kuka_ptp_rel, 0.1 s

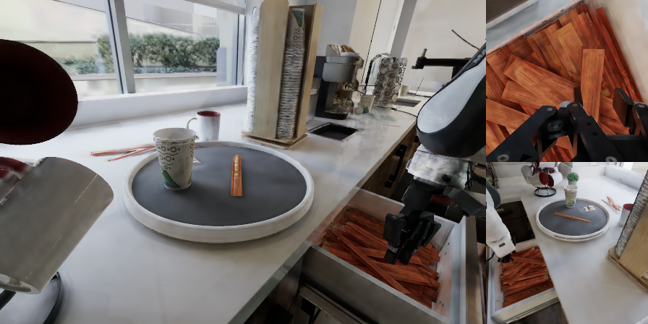R joints 4 -4 -9 -170 60 163 -20, 305 -27 139, 11 25 -96, 67 69 26, 38. Camera 432 448 498, 41 -82 -40, -89 -46 4

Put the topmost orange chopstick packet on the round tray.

PTP_REL {A1 -0.02, A2 0.01, A3 0.00, A4 0.00, A5 -0.06, A6 -0.02, A7 0.04}
GRIP(37.6)
